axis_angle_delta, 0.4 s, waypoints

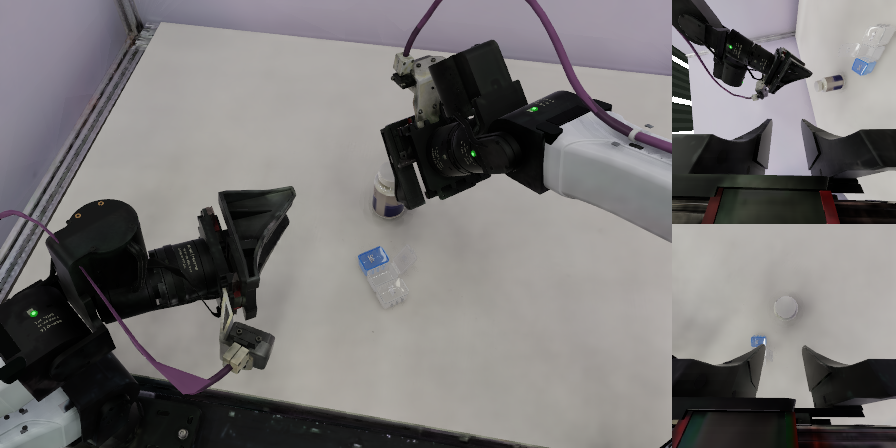R 332 -22 137, 49 41 -77, 61 -79 -3, 58. L 202 124 217, 53 -83 -15, -1 17 -98, 46. Camera -112 8 699, 54 10 -84, 17 -99 -1

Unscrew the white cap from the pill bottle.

right position: 2.1 0.9 -0.6; rotation: 0.41 -0.90 0.17 8.1; gripper: 5.8
left position: -1.2 0.6 -1.7; rotation: 0.25 -0.51 -0.82 6.2; gripper: 4.5
